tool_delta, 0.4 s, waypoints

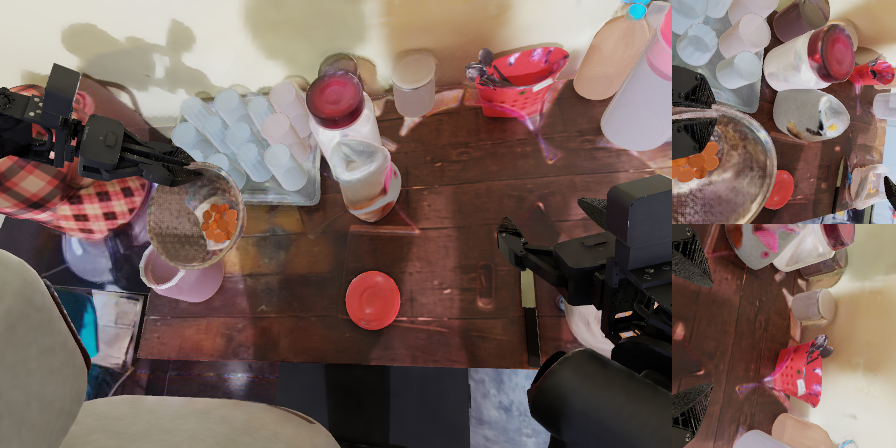R 159 535 207, -14 61 78, 98 1 17, 92. L -368 489 309, 67 75 2, 9 -5 -99, 5. Camera 716, -23 91 36, 97 24 0

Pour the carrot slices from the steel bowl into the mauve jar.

L494463459503501521495
